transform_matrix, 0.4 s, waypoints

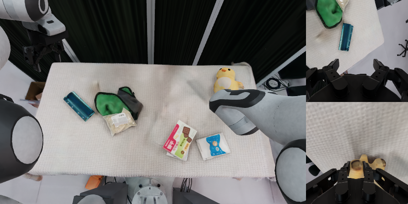R 536 -371 61, 36 -9 -93, 15 99 -4, 31. L 543 452 279, -40 17 -90, -82 37 44, 85. Camera 193 16 851, 37 2 -93, 8 -100 1
right matrix: -0.919 0.150 0.364 0.536 0.125 0.988 -0.089 -0.371 -0.373 -0.036 -0.927 0.061; gripper: 0.031
left matrix: -0.406 -0.820 -0.403 0.543 -0.914 0.369 0.168 0.452 0.011 0.436 -0.900 0.279; gripper: 0.085

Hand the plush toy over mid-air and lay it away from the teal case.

right matrix: -0.927 0.121 0.354 0.535 0.096 0.992 -0.087 -0.372 -0.361 -0.046 -0.931 0.054; gripper: 0.062
left matrix: -0.406 -0.819 -0.406 0.544 -0.914 0.369 0.169 0.452 0.011 0.440 -0.898 0.279
